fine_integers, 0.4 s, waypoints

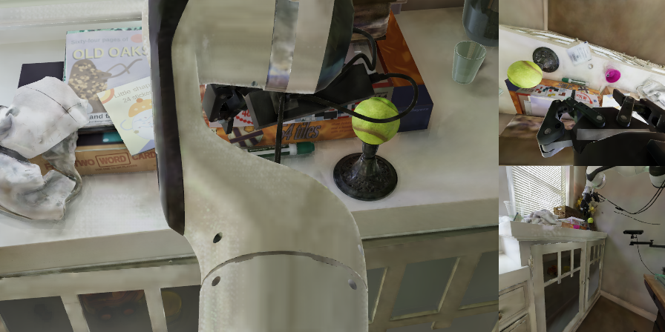R 691 -247 147, 24 1 -97, -4 100 0, 88. Camera 88 -14 770, 63 -23 -74, -34 -94 0
69119,-24660,14657,-542,28937,71,8771

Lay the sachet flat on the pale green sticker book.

62362,-28823,5497,-5768,27752,962,8771
